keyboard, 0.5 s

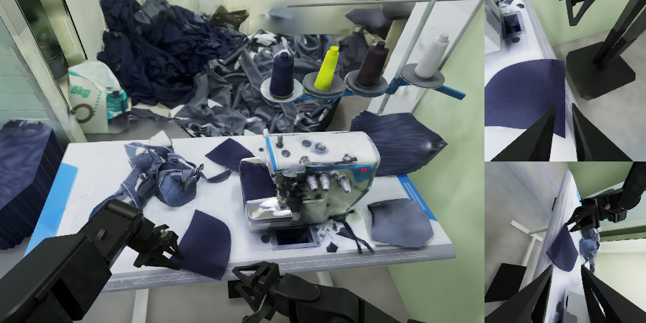R 24 654 230, -80 41 43, -19 -87 46, 44. L -128 698 285, 70 69 -19, -27 1 -96, 25. Camera 739, 4 74 67, 100 -5 0

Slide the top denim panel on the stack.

R> x1 L> d1 f7 w1 x1
